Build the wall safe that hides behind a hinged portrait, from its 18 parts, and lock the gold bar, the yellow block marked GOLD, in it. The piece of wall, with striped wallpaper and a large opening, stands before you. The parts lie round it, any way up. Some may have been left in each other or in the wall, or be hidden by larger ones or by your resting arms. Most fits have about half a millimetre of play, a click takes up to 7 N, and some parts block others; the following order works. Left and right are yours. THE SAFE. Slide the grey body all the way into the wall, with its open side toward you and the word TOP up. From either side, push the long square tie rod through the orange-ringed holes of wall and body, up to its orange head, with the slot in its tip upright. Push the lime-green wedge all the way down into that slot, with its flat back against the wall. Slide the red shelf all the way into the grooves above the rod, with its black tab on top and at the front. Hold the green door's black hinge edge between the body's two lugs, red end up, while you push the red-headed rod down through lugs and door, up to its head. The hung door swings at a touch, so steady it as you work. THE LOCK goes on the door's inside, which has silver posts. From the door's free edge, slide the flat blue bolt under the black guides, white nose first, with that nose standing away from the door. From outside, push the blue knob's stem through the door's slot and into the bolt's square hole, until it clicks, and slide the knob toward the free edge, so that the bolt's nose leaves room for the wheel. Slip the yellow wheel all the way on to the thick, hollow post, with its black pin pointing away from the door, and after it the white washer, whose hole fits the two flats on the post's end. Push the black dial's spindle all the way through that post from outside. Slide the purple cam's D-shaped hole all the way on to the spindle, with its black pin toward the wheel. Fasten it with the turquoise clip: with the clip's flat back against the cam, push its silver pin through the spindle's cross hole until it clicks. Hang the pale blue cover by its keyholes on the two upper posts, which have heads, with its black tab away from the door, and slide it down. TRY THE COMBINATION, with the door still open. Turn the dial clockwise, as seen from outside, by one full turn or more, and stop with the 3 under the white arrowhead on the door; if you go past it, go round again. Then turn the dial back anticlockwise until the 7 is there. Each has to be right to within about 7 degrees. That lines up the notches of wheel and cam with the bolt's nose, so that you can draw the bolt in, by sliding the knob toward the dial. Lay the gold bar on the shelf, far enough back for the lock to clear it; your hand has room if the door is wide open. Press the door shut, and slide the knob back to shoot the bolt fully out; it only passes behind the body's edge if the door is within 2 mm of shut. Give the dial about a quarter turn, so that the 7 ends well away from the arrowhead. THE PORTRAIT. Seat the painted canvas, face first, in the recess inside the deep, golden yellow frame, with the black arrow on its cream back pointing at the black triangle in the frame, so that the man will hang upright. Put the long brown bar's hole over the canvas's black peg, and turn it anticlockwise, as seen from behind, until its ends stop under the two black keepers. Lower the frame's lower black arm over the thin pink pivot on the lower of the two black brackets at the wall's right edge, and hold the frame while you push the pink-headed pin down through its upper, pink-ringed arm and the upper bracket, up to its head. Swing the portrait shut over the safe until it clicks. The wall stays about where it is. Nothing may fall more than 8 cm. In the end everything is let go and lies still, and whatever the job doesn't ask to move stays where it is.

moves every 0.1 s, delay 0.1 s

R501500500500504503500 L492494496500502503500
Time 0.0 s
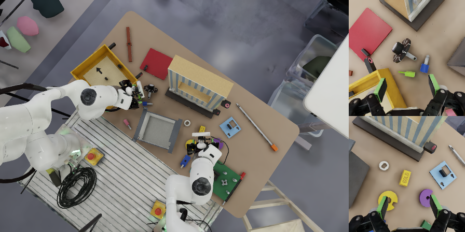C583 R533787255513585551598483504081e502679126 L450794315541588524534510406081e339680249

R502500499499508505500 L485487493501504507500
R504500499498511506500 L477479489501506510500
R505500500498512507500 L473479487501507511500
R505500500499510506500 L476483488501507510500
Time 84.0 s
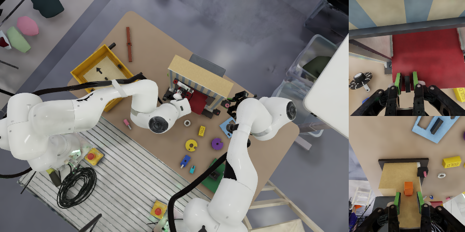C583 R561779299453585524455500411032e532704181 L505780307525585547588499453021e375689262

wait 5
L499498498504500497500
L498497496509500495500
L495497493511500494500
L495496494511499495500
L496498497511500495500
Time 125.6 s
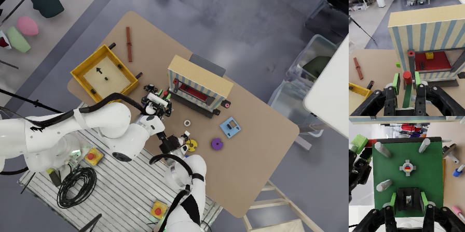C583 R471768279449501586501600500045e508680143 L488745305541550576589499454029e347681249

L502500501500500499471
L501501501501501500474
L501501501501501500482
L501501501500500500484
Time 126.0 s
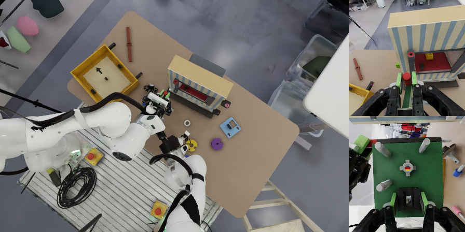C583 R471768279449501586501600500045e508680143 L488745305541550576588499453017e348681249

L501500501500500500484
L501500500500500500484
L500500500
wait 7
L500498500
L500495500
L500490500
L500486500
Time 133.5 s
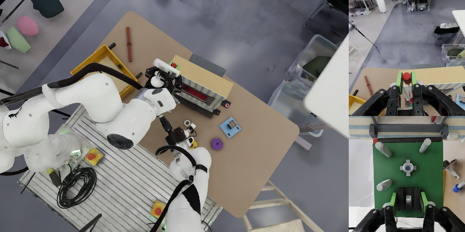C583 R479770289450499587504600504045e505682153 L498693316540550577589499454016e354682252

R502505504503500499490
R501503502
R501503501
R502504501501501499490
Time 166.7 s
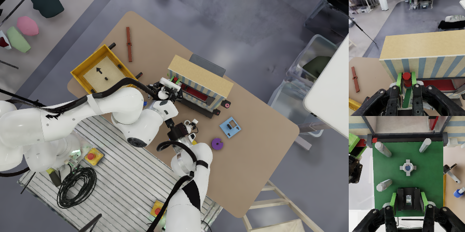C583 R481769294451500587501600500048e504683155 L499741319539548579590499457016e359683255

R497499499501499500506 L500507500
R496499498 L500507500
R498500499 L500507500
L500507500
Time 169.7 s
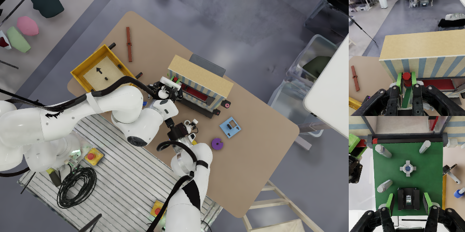C583 R481769294451500587501600501057e504683155 L499741319538549578590499456016e359683255

L500507501
L500507500
L500507500
L500507501
L500507501
L500507500
L500507500
L500507501
L500507501
L500507500
L500507500499504500490
L501507500500508500490
L501506500500511500490
L500506500500510500490
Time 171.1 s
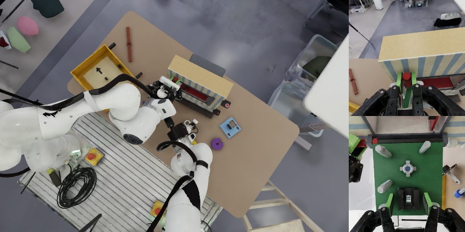C583 R481769294451500587501600501057e504683155 L499741319544549575587499450016e357682255

L500506500500509500490
L500506500500509500490
L500506500500509500490
L500506500499510500490
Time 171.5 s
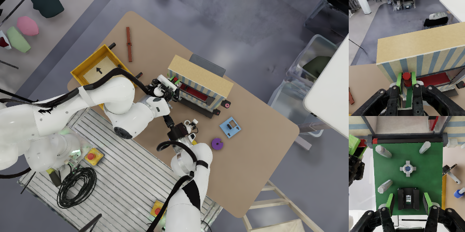C583 R481769294451500587501600501057e504683155 L499741319554548569579499438016e354682255

L500506500499510500490
L500506500499509501490
L500506500499505501490
L500506501
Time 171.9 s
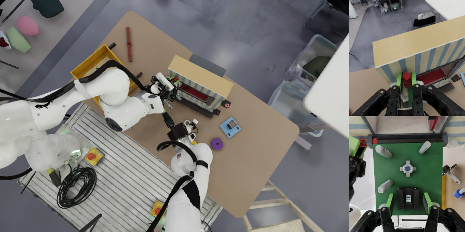C583 R481769294451500587501600501057e504683155 L499741319563548561570499428016e353681255

L500506501
L500506501
L500506501
L500506501
L500506501
L500506501
L500506501
L500506501
L500506501
L500506501
L500506501
L500506501500494500490
L500506501499489500490
L499506501500485501490
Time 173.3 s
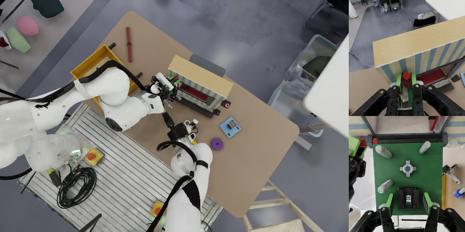C583 R481769294451500587501600501057e504683155 L499741319561548563572499431016e353682255

L499507501499486501490
L499507501499485501490
L499507501499485501490
L499507501499485501490
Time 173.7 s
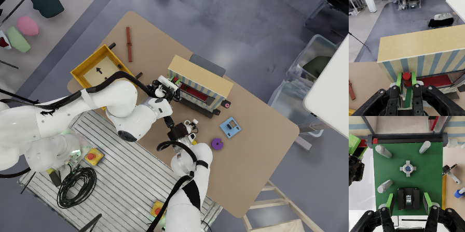C583 R481769294451500587501600501057e504683155 L499741319546548574585499448016e356682254

L499507501499486500490
L499508500499486500490
L500508500500487501490
L500508500500491501490
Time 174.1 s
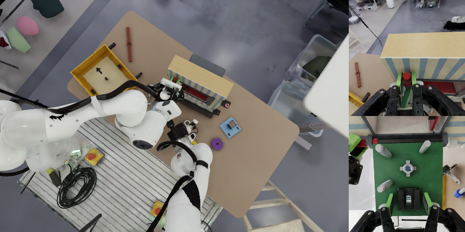C583 R481769294451500587501600501057e504683155 L499741319531548582594498466016e362684255

L500508500499494501490
L500508500
L500508500
L500508500
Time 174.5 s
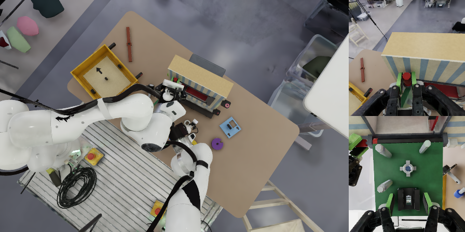C583 R481769294451500587501600501057e504683155 L499742319524549584596499473016e366685255

L500508500
L500508500
L500508500
L500507500
L500507500
L500507500
L500507500
L500507500
L500507500
L500507500
L500507500
L500507500
L500508500500504500490
L501508500500508500490
L501509500499512500490
L501508500499512500490
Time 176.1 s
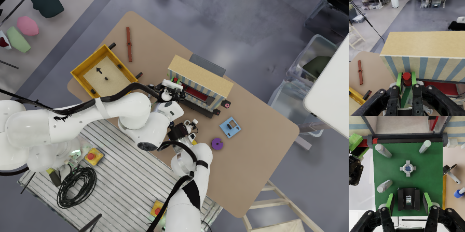C583 R481769294451500587501600501057e504683155 L499742319530548582594499466016e363684255

L501508500499512500490
L501509500499512500490
L501509500499513500490
L501509500499513500490
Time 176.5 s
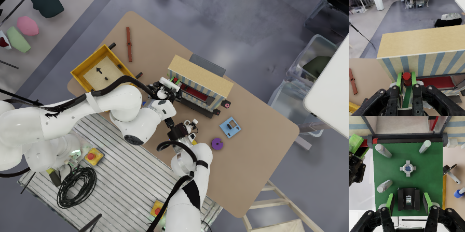C583 R481769294451500587501600501057e504683155 L499742319544548576587499450016e358682255

L501509500499511500490
L500508500499509500490
L500508500499505501490
L500508501
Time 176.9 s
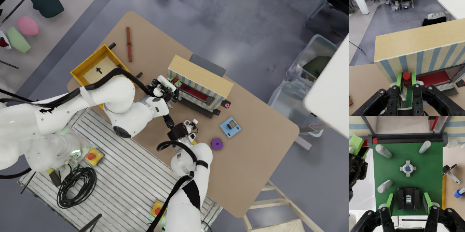C583 R481769294451500587501600501057e504683155 L499743319555548568578499438016e355682255

L500508501
L500508501
L500508501
L500508501
L500508501
L500507501
L500507501
L500508501
L500508501
L500507501
L500507501
L500510501
L500512501
L500511501
L500510501
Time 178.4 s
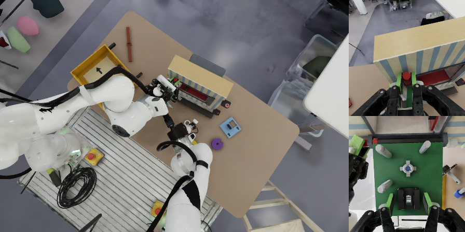C583 R481769294451500587501600501057e504683155 L499743319556548567577499437016e354682255

L500510501
L500510501
L500510501
L500510501
L500510501
L500510501
L500510501
L500510501
L500510501
L500510501
L500510501
L500510501499499500514
L500510501499499500512
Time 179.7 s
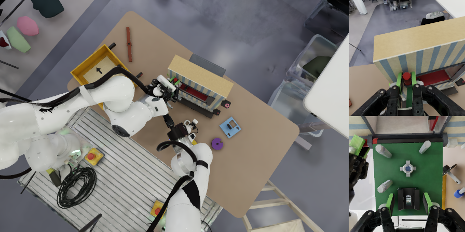C583 R481769294451500587501600501057e504683155 L499743319556548567577499437016e355682255

L500510501499499501512
L500506499500500501505
hold
hold
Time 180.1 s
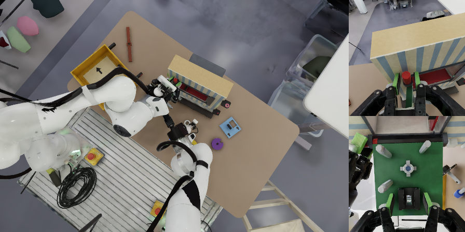C583 R481769294451500587501600501057e504683155 L499746319555549567578499437028e355682255

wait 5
L497499497
L495497495
L493496492
L493498490
L494499490
L495499491
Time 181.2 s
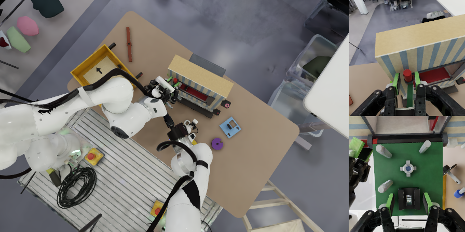C583 R481769294451500587501600501057e504683155 L498744318555549568578499437028e353681254

L494498491
L494499491
L496500493
L498502495
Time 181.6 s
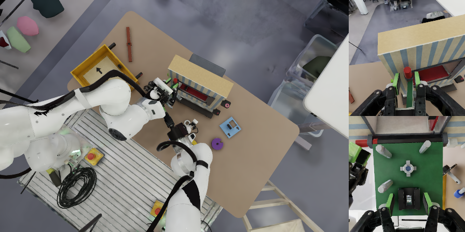C583 R481769294451500587501600501057e504683155 L496742316555548568578499437028e351681253

L499503496
L499503496
L499502498
hold
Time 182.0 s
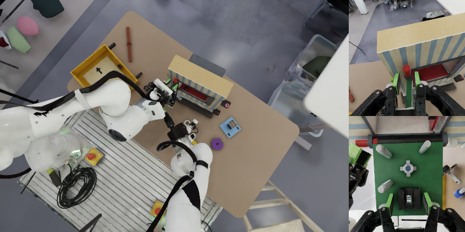C583 R481769294451500587501600501057e504683155 L496743315555549568578499437028e351681253

hold
hold
R500500500500500500514 L499493499501500503500
R500500500500500500514 L498487499501501507500
R503500495500500500511 L494477498502502512500
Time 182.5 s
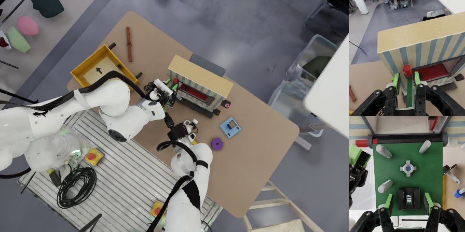C583 R481769294451500587501600501064e504683155 L496741315554550568578502437028e350681252

R506500490 L490474499503502516500
R511499481 L488477498501505517524
R513499476 L488483497499508517524
R509500482497499497500 L485488499497509516522
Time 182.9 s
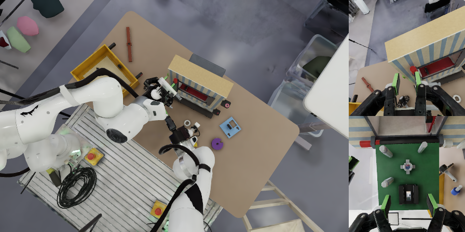C583 R484769289451500587501600500071e506682152 L491732314546559567571521433035e346681251

R503501492493498494500 L483487498497508516513
R501502496488496490500 L480490494496509515505
R503505492486495488500 L477493496496509515500
R509508485486495488489 L473501497495510515500
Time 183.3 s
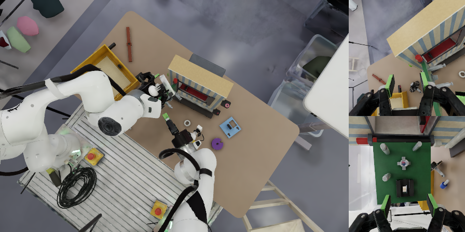C583 R486771284449516585512599489071e509680145 L483727312538572558555533423052e341680250

R510511482487495488489 L472505495495510515500
R511513481488496489492 L472514494494509512500
R510511481488497491500 L472520496494508509500
R509509483491497493500 L477520497495507507500
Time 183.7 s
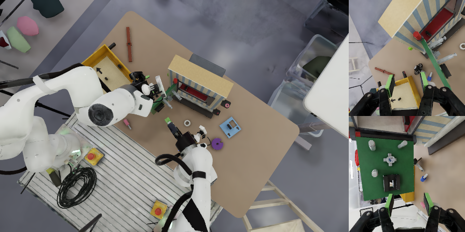C583 R491775277449540576530591472060e511679138 L471731310530583548537536414052e335680250

R509510483491497493500 L481521498495505504500
R512513481491497492500 L483525497495505503500
R511512480491497491500 L482529498495506503500
R511510480491497492500 L484529498496505502500
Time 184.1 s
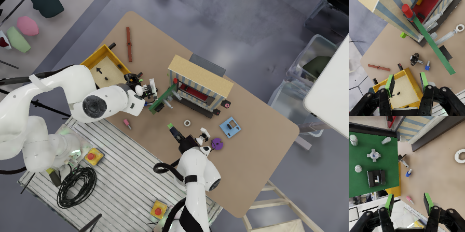C583 R495780269451555568541583463060e512679134 L462741309527588539527532409052e330681249

R512513479490497492500 L486529497496505501500
R512513479490497492500 L487530498496505500500
R513513479491497492500 L488530499495505499500
R513513478491497491500 L489531499495505499500
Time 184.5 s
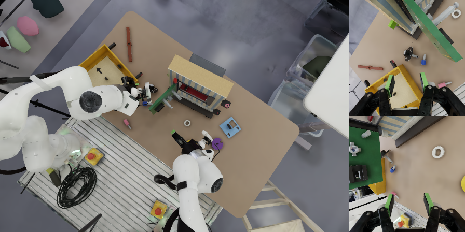C583 R500786261456569558552572454060e513679129 L456754308527591531520526406052e325682250

R513513479491498492500 L491531498496504499500
R512513480491498492500 L492531499496504498500
R513514480490497491500 L493531498496505497500
R512514480490497491500 L493532499496505497500
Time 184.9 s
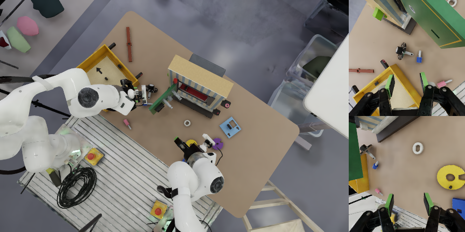C583 R505792252463581546562559448060e512679126 L452767307530592523515520403052e323682251

R511512481491498492500 L494533499496504497500
R511513481491498492500 L496533499496504497500
R512513482491498491500 L498533500496505496500
R511512485490498491500 L500533499495505495500
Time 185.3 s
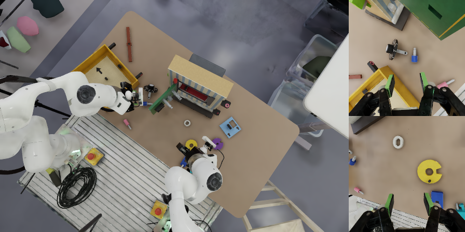C583 R510798244472590533571543444060e509679125 L449782306535592516509513401052e324682254

R510512485490497491500 L502533499495505495500
R510512487491497491500 L502533500496505495500
R509510490491498492500 L505528500497505495500
R507509492492499492500 L506522500497505495500
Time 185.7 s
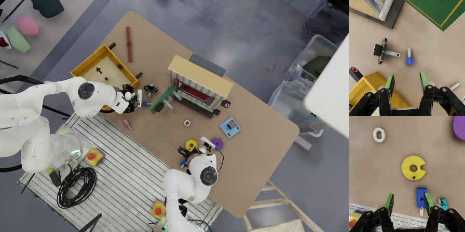C583 R513803238482596520578526443060e507679126 L449795305541591507503506400052e329682260

R506507495493499493500 L506517501497504496500
R504506496495499495500 L505515502498502497500
R504503497496499497500 L503510502499501498500
R504503498496499496500 L504508501500501497500
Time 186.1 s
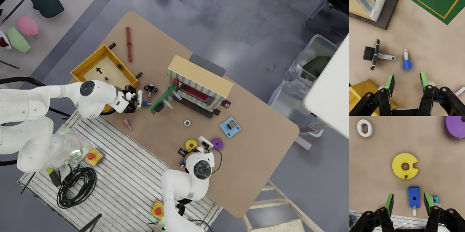C583 R515806235490599511581515443060e506679129 L450803305546589501498502400052e334682266

R503504499495499495500 L504506502500501497500
R502505500495499495500 L504507502
R503504500495499496500 L504506502500501498500
R503503499495499496500 L505506503500501497500
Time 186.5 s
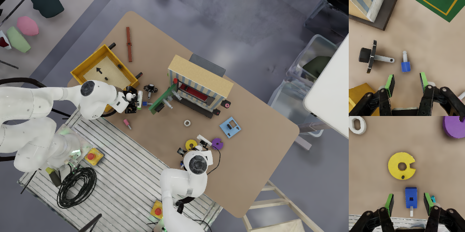C583 R516808234495600505582507444060e505679132 L451805305549587500497501400052e336683270

R502503499496499495500 L504507502499500497500
R502502500498500497500 L503503502
L502500502
L501498503
